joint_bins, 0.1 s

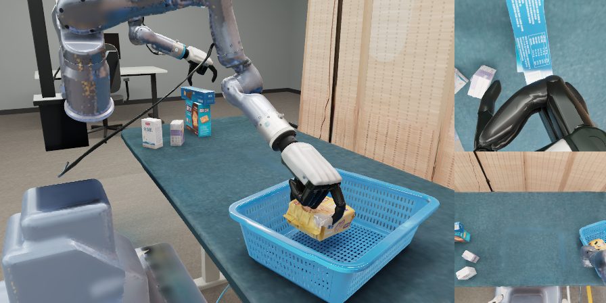R joints 86 -79 -29 -83 79 54 -27, 366 -473 77, 25 11 -96, 34 -94 -2, 68, tips -23 85 128, -34 140 136, -34 78 85, -46 79 69, -62 78 62. L joints -72 -44 20 -110 17 56 38, 463 424 225, 9 -1 -100, 100 -1 9, 85, tips 26 80 130, 38 150 134, 37 79 83, 48 81 66, 63 82 57. Camera -45 -1007 414, 38 87 -30, 92 -40 0

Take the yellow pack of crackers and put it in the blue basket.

125 123 129 134 128 129 128 133 128 128 128 128 128 128 128 128 128 128 128 128 128 128 128 126 127 129 137 119 117 128 236 128 128 128 128 128 128 128 128 128 128 128 128 128 128 128
